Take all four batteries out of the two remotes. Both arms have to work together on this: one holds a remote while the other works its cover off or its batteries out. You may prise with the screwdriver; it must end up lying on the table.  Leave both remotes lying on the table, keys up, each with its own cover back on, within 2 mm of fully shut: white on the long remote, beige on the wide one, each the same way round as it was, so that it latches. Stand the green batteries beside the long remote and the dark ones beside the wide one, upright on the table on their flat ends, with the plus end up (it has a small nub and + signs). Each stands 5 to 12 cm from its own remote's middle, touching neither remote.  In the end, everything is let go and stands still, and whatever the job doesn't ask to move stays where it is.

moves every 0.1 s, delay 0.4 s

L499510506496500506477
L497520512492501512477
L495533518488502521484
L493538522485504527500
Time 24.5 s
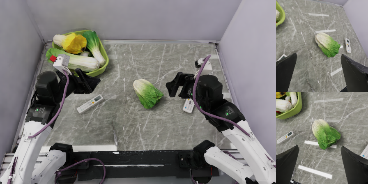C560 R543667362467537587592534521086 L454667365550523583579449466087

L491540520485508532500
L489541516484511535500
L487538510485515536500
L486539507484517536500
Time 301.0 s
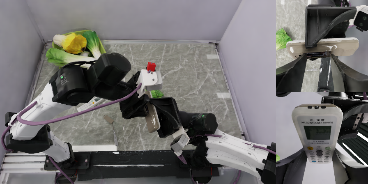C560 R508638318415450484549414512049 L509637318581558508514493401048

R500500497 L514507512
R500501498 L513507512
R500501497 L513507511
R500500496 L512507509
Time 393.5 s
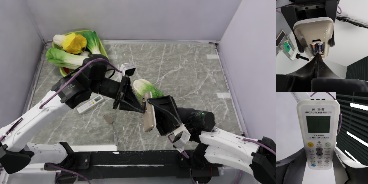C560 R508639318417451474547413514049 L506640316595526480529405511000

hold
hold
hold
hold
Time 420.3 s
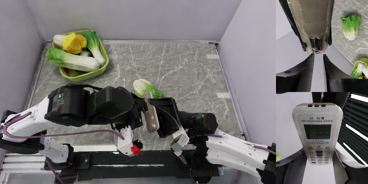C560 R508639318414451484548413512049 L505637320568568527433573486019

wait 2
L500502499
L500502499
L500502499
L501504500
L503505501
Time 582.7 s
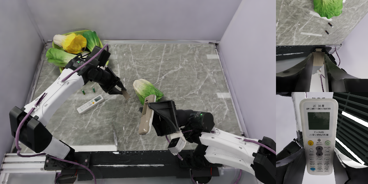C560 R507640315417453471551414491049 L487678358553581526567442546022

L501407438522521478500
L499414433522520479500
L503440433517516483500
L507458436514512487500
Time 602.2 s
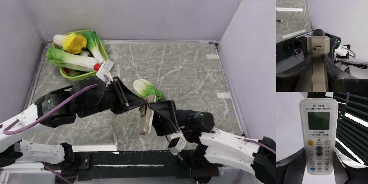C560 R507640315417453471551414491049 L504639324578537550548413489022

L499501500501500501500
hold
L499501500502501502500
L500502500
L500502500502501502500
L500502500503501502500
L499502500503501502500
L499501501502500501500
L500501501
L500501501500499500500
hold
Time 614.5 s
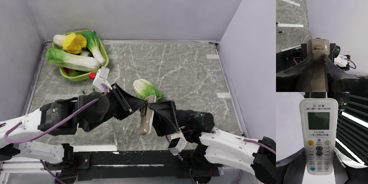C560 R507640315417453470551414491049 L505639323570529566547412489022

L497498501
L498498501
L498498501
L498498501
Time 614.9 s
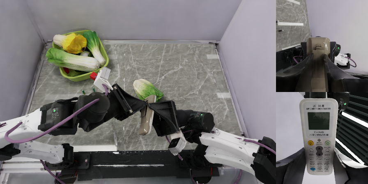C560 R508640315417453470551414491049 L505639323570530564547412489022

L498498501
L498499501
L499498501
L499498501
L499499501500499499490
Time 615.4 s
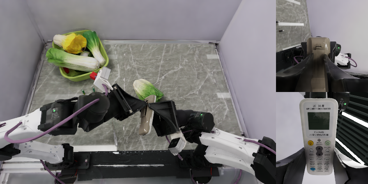C560 R507640315417453470551414491049 L505639323570530564548413488022

hold
L500499502499498499490
L500499502
L501498502499497499490
L501498502500496499490
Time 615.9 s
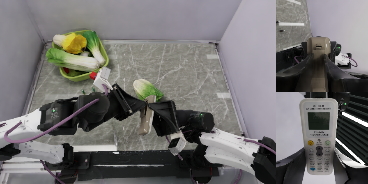C560 R507640315417453470551414491049 L505639323570530564548413488022

L501499502500496499490
L501501502500496499490
L501501503500496499490
L501502502500497499490
L502502501500497499490
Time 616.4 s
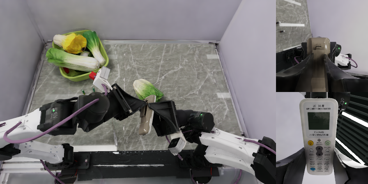C560 R507640315417453470551414491049 L505639323569530566548413488021

L502502501500497499490
L502502501500497499490
L503502501501497499490
L503502501
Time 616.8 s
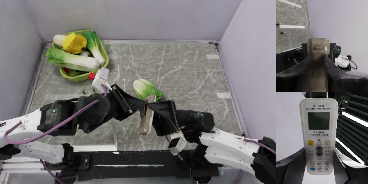C560 R507640315417453471551414491049 L504639323568529567548413489021

L503502501
L502502501
L502503500
L502503499
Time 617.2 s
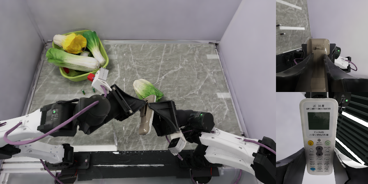C560 R507640315417453471551414491049 L504639323567528569548413489021

L502504498
L502504497
L502504497
L502504497499502502490
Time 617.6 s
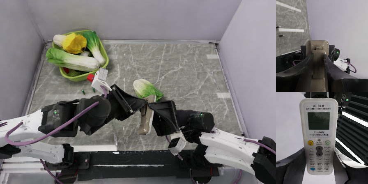C560 R507640315417453471551414491049 L504638324565527571547412490021

L501504497
L501504497
L501504498
L501504498
L501504498
L501504498
L500504498
L500504498
L500504498
L500503498
L500502499
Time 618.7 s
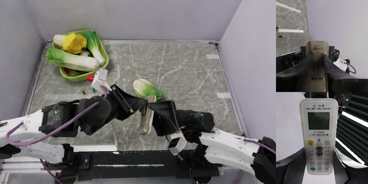C560 R507640315417453471551414491049 L504638324565527571547412490021

hold
L499500502
L498499502
R501498500 L497498502
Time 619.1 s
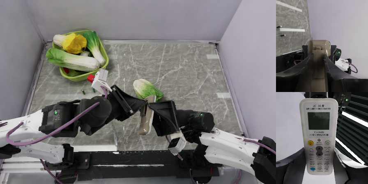C560 R507640315417453471551414491049 L504639323566528570548413490021

R501498500 L497498502500498499490
R501498500 L497498502
R501498499 L497498501
R501498499 L497498501
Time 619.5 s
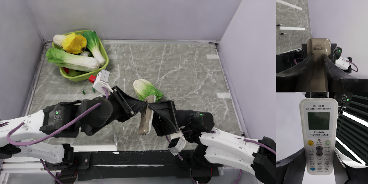C560 R507640315416454470550414492049 L505640323566529569548413490021

R501498500 L497498501
R501498500 L498498501
R501498500 L498498501
R501498499 L498498501
R501498500 L498498501
R501498500 L498498501
R501498500 L498498501
R501498499 L498498501
R501498499 L498498501
R501498499 L498498501
L498499501
L498499501
L499498500
L499499500501499500490
L500499500
L500499500501498500490
L501499499
L501499499501498500490
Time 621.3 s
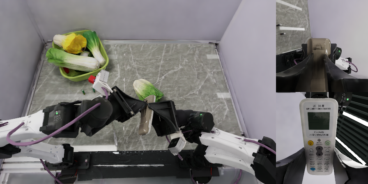C560 R507640315416454470550414492049 L505640323566529570548413491021

hold
L502500499501499500490
L503501499
L503501499
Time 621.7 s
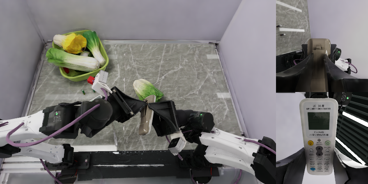C560 R507640315417454470551414492049 L504640323564528571548412491021

L503501499
L503501499
L503501499
L503501499
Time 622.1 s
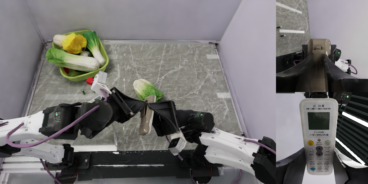C560 R507640315417453470551414492049 L504639323564527572548413491021

L503501499
L503501499
L503501499
L503502499
L502502499
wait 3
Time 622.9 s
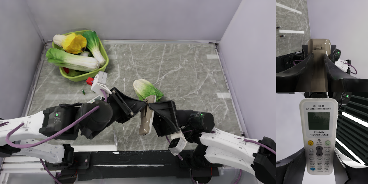C560 R508640315417453470551414492049 L504639323564527572547412491021

hold
L501501500
L501502500
L501502500
L502502499
L502502499
L502502499
L502502499
L502502499
L502502499
L502502499
L502502499
L501502499
L501501499
hold
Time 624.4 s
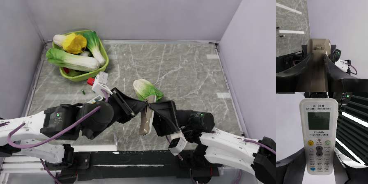C560 R508640315417453470551414492049 L505639323563527573547412491021

L501502499
hold
L501501499
hold
L502501499
hold
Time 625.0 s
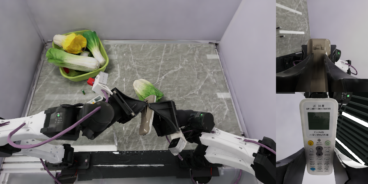C560 R508640315417453470551414492049 L505639323563526573547413491021

hold
L501499499
hold
L501498499
L501498499
L501498499
L500497499
L500497499
L500497499
L500497499
L500497499
L500497499
L500497499
L500498499
hold
R499502501
R499502501
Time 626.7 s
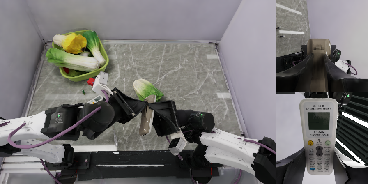C560 R508640315417453470551414492049 L505639323563526573547412490021

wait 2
L500500500500500500514
L500500500500500500510
L500500500500500500508
hold
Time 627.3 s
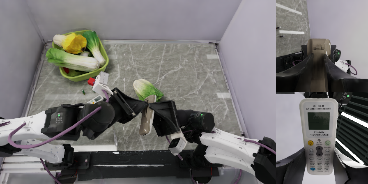C560 R508639315417453470551415491049 L505639322563526573548413490022

hold
hold
hold
hold
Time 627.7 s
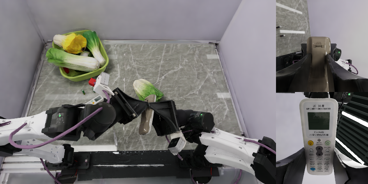C560 R507640315417453471551415491049 L506640322563527573548413490031

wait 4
L497497501
L494496500
L491494501499502500500
L488492503498503501500
L486490504495508501500
L484488504494512501500
L484488506492517502487
L485487505491520502487
L486487502491523502480
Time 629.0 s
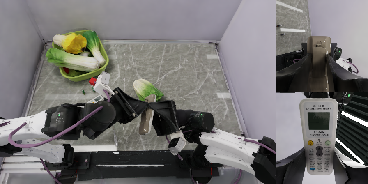C560 R507640315417453471551415491049 L506640322565529570549413491031

R501499498 L490490498491525503486
R501499498 L495494493490528504479
R501499498 L497496491490529504479
R501499498 L497495490490529503479
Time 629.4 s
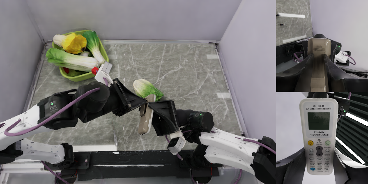C560 R507640316416453471551414492049 L503638326575539554549413495022

R501499498 L496494488491529502490
R501499498 L497493488491528502490
R501499498 L497494488492527501490
R501499498 L496495489493524501490
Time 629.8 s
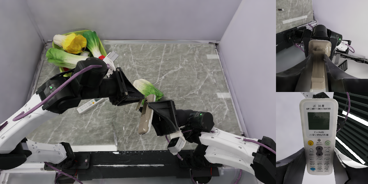C560 R507640316416453471551414492049 L504639328582548533551414497022

R501500498 L495497489494522501490
L494496490495519500490
L495496490497517500490
R499502500 L494497491499512500490
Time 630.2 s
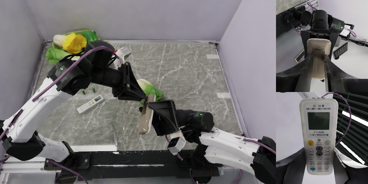C560 R507640315417453471551414492049 L506640328585552504553415496022

R498502501 L494498492501507501490
R498503502 L493499493502504501490
R498502503 L493498495502502500490
R498502503 L494498496503501500490
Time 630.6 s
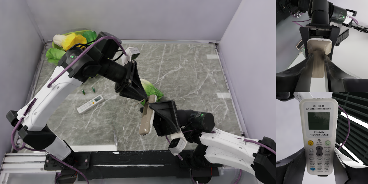C560 R508639315417453470552415491049 L507639328584552485552415495022

R498502503 L494497497503501500490
R498502503 L495497497503501500490
R499501503 L496497498503500500490
R499501503 L497496499
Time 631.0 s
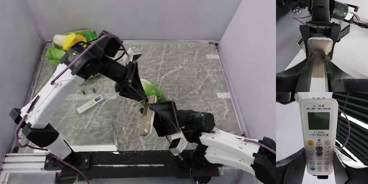C560 R508639314417453469552415491049 L507640327583552481552415494022

L498497500
L498497501
L499498500
hold
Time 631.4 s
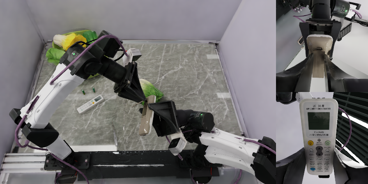C560 R507640315417454469551414491049 L506640326582553480553415493022

hold
hold
hold
hold
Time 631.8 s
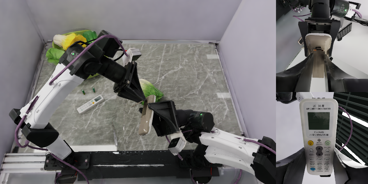C560 R507640315417454470551414492049 L506639326583553480552415492022

hold
hold
hold
hold
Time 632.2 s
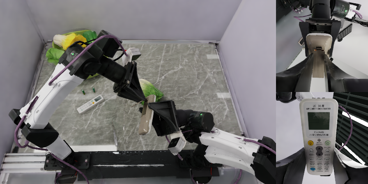C560 R507640315417453470551414492049 L505639326583553481553415491022

hold
L499499502
L496498502
L493495503
L490494502
L489493503500499499490
L489496502500499500490
L490497500501496500490
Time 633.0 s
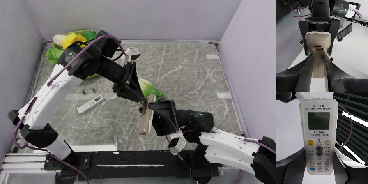C560 R507640315417453470551414492049 L505639326583553482552415491022

L490496498503494499490
L491496498506489498490
L494498500508485498490
L499500504509482497490
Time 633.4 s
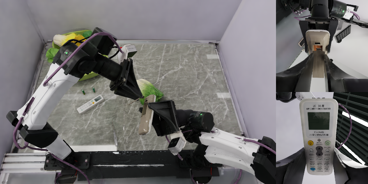C560 R507640315417453470551414492049 L503637327583553485552415491022

L504500507510480497490
L507501510510478497490
L508500513511476497490
L508500514512475496490
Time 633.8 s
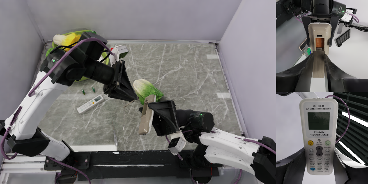C560 R507640315417453470551414492049 L499636325585552495552415491021

L507499515512474496490
L507499516512474495490
L507498518512473495490
L507500519511473495490
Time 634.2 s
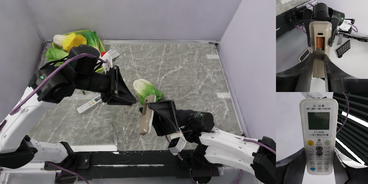C560 R507640315417453470551414492049 L498636322585550517552415490021

L507500519511473496490
L507500519511474496490
L507500518510475496490
L507501517509477496490
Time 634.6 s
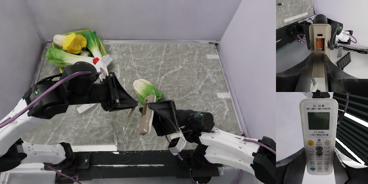C560 R507640315417453470551414492049 L499636321582545535551414490021

L507501516508479496490
L506501515507482497490
L506501513505485497490
L507503511504489498490
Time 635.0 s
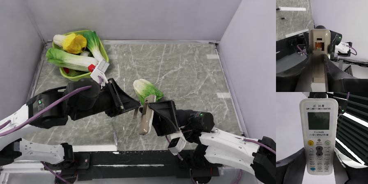C560 R507640315417453470551414492049 L501637321575538554551414490021

L508506509502492499490
L508507508501494500490
L508507506501495500490
L508507505501496501490
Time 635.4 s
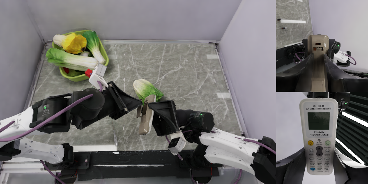C560 R507640315417453470551414492049 L502637322570533564549414491021

L508508504501497501490
L507508504500497502490
L507508504500497502490
L506508504
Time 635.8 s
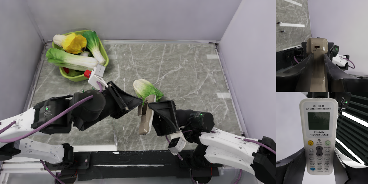C560 R507640315417453470551414492049 L502636323568531566548413491021

L504506502
L502502501
L500500500
hold
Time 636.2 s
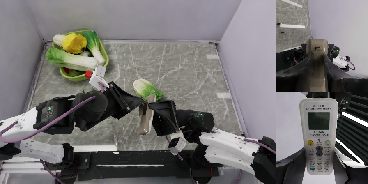C560 R507640315417453470551414492049 L503637324567531568549413492021

hold
L501500499
L502500499
L502501499
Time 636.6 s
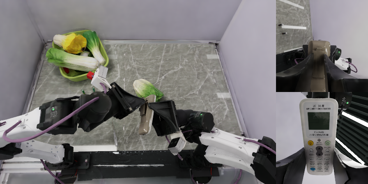C560 R507640315417453470551414492049 L503638324565532569550414493021

L503501499
L503502499
L503502499
L504503498
L504503498
L504504498
L503505498
L503506498
L503506498
